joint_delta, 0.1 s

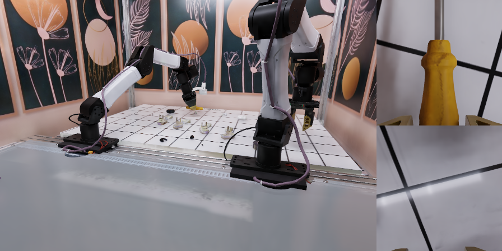R joints -24 75 49 -64 0 -12, 180 -392 87, 0 -1 -100, -23 -97 1, 27. L joints -20 147 136 -63 15 52, 510 75 58, 15 -33 -93, -96 -27 -6, 23. Camera -599 -283 295, 91 32 -28, 33 -94 0

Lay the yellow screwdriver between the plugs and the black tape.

R500500500500500500501 L431404463459437319477
